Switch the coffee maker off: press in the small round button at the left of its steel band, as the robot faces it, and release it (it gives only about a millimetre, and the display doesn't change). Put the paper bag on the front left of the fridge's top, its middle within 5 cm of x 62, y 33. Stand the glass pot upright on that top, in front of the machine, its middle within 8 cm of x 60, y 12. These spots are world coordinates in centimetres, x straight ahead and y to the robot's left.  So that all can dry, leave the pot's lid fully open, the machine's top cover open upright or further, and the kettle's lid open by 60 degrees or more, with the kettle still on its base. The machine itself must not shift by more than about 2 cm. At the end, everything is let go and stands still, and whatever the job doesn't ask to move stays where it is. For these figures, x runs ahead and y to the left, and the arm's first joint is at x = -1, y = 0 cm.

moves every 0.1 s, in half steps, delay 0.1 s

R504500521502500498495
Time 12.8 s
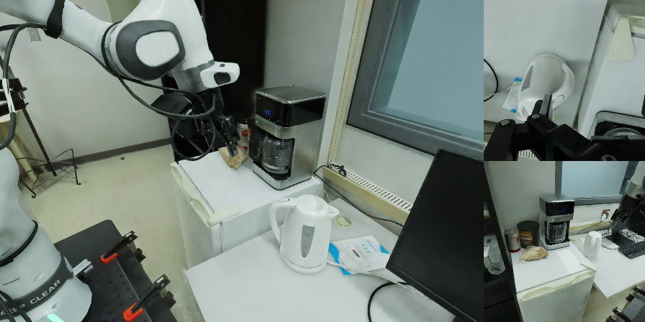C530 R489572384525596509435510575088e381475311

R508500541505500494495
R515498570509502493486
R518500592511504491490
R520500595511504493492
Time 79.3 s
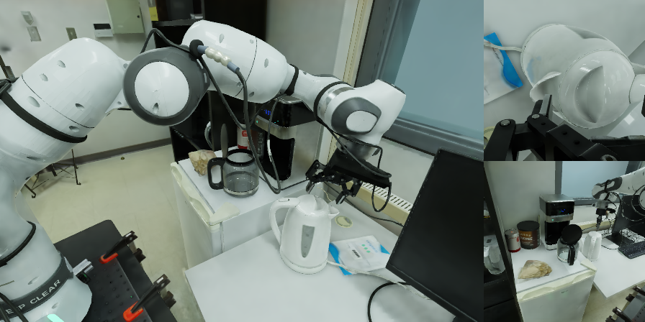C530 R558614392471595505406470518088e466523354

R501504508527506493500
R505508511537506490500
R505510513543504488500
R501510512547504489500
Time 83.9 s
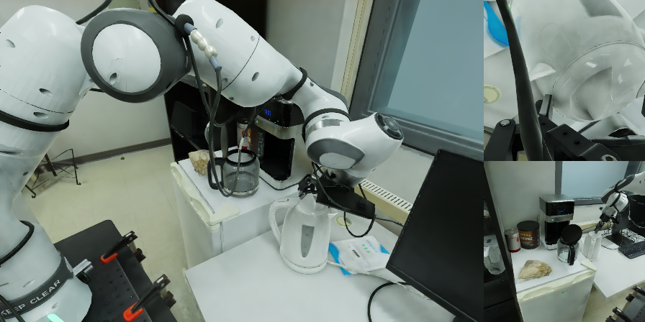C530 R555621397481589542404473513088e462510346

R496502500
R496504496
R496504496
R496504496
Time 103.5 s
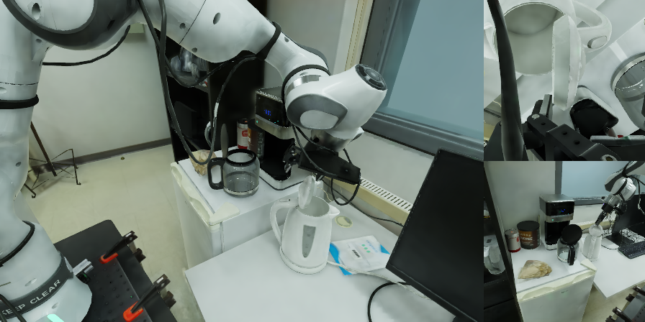C530 R544598401483589542404475512088e447493343

R457406508494486465500
R434406515493486455500
R415410521493484451500
R405426526491484451500
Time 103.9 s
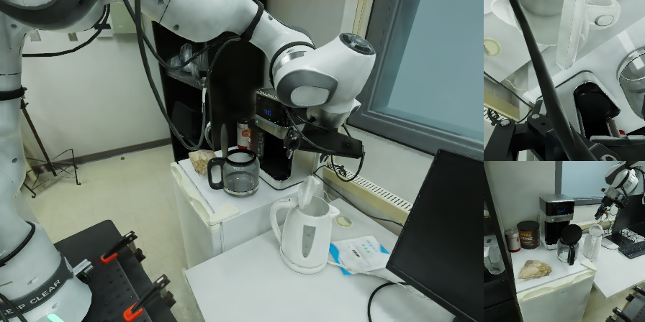C530 R544585405496591541401492507088e440487342

R404438530491484451500
R408450535491484449500
R411456539493484449500
R413458541493486449500
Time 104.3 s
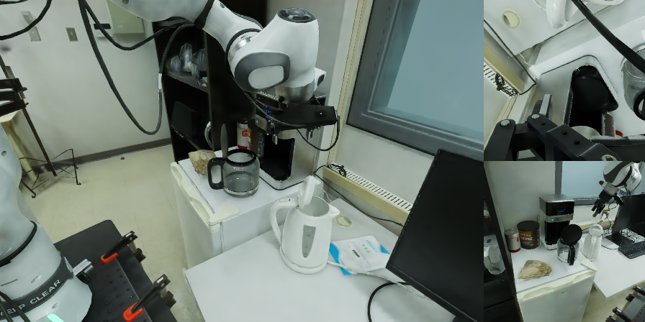C530 R535575413515591539401517499088e425479339

R417456544493486451500
R419454544493488451500
R419452546495488451500
R421452548497488449500
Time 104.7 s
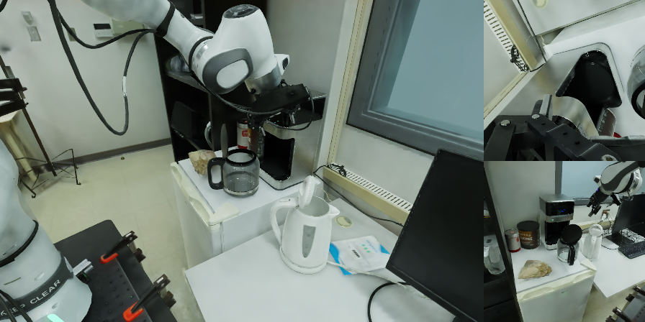C530 R528570421532587538408538491088e416476336

R420452550499486452500
R436456550499488456500
R454468533501492468500
R470470535501494472500
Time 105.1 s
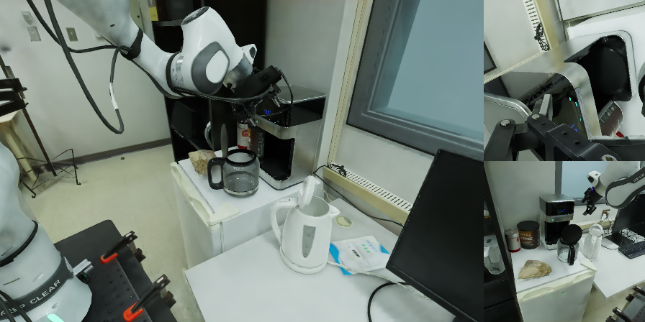C530 R519563432552576539423561482088e411474334

R479478526502494478500
R493474546503494476500
R507468563503492472500
R522468581503490470500
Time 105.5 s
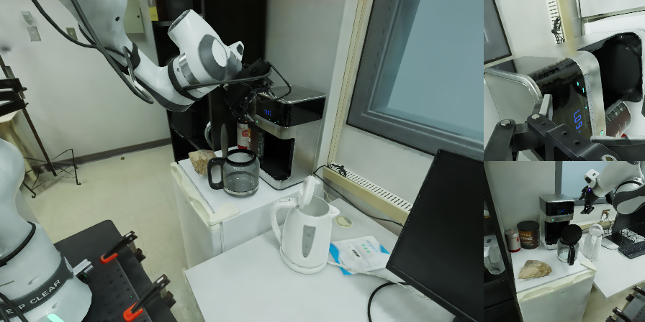C530 R518559436560569540433571478088e411474334

R533472588501490472500
R529484569502494482500
R527486567502494484500
R520488562502494484500
